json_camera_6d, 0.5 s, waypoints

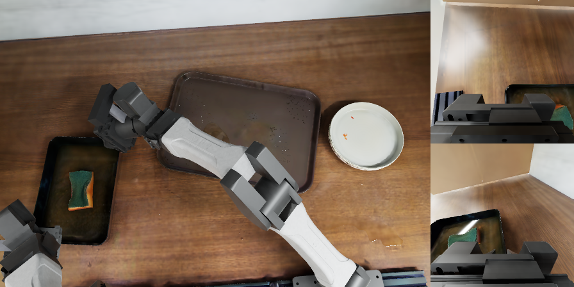R -264 -7 898, -85 11 52, 18 -87 47, 28. L -376 235 816, -53 21 82, 4 -96 27, 29. Camera 884, -2 -36 -93
{"right": {"position": [-0.264, -0.007, 0.898], "rotation": [-0.501, -0.487, -0.715, 0.178, -0.867, 0.466], "gripper": 0.028}, "left": {"position": [-0.376, 0.235, 0.816], "rotation": [-0.850, -0.176, -0.497, 0.039, -0.961, 0.273], "gripper": 0.029}}

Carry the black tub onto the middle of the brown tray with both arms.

{"right": {"position": [-0.277, -0.004, 0.924], "rotation": [-0.487, -0.483, -0.728, 0.187, -0.871, 0.454], "gripper": 0.031}, "left": {"position": [-0.382, 0.235, 0.831], "rotation": [-0.839, -0.172, -0.516, 0.038, -0.965, 0.259], "gripper": 0.032}}
